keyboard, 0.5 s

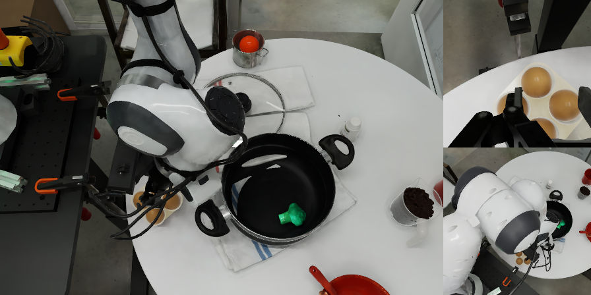R -172 648 248, -52 85 2, 6 1 100, 54. Camera 765, -2 89 46, 100 2 0

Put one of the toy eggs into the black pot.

> a9 f13
